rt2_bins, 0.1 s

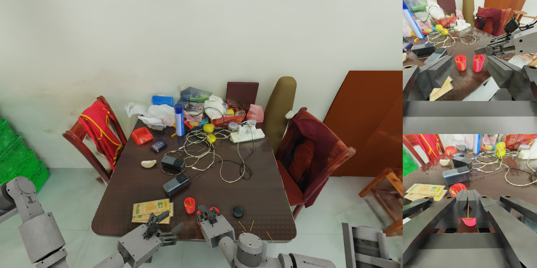R 484 -5 111, 77 31 -56, 34 -94 -5, 1. L 414 104 172, 68 -57 -45, -64 -77 0, 60. Base. Camera 105 -1 900, 73 0 -68, -1 -100 0

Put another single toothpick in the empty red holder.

0 129 130 130 130 123 129 252 128 128 128 128 128 128 43 128 128 128
